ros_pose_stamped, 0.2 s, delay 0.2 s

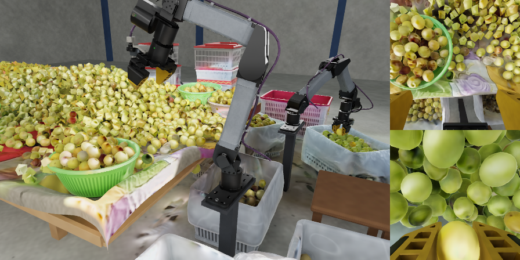R -192 -728 251, 2 4 -100, -95 32 0, 31. L 271 396 670, 47 0 -88, 0 -100 0, 93. Camera -302 1019 823, 51 -79 -34, -84 -54 0
right_pose: {position: {x: -0.1916, y: -0.7277, z: 0.2513}, orientation: {x: -0.582, y: 0.813, z: 0.013, w: 0.020}}
right_gripper: {position: 0.0305}
left_pose: {position: {x: 0.2710, y: 0.3963, z: 0.6704}, orientation: {x: -0.970, y: -0.002, z: -0.242, w: 0.000}}
left_gripper: {position: 0.0930}

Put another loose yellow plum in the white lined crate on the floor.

right_pose: {position: {x: -0.2008, y: -0.7385, z: 0.2262}, orientation: {x: -0.568, y: 0.823, z: 0.001, w: 0.003}}
right_gripper: {position: 0.0274}
left_pose: {position: {x: 0.2709, y: 0.3962, z: 0.6704}, orientation: {x: -0.970, y: -0.002, z: -0.242, w: 0.000}}
